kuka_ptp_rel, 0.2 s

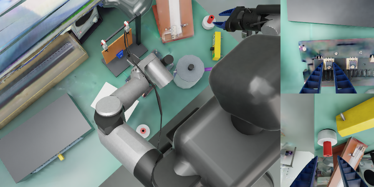R joints 27 -69 11 -104 -62 9 85, 307 -428 93, 64 13 -76, -19 98 0, 46. L joints -68 20 -90 -82 50 68 -5, 335 -1 25, 20 1 -98, 10 -99 1, 22. Camera 124 212 1202, 14 -13 -98, -67 -74 0

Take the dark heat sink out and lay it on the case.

L: PTP_REL {A1 -0.03, A2 0.14, A3 0.09, A4 -0.28, A5 -0.18, A6 0.21, A7 -0.35}
L: GRIP(0.0)
